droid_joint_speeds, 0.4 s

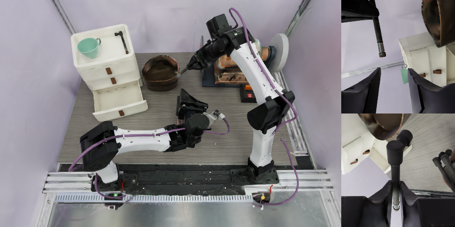R joints 23 113 129 -72 -14 74, 399 -52 287, 41 43 -80, -59 -54 -60, 11. L joints -73 96 60 22 -69 91, 272 -9 258, 99 -6 -9, -7 24 -97, 37. Camera -175 30 909, 49 2 -87, -4 -100 -4

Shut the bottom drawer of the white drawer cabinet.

[0.00, 0.02, 0.04, -0.03, -0.01, -0.01, 1.00, 0.00, 0.00, 0.00, 0.00, 0.00, 0.00, 0.57]
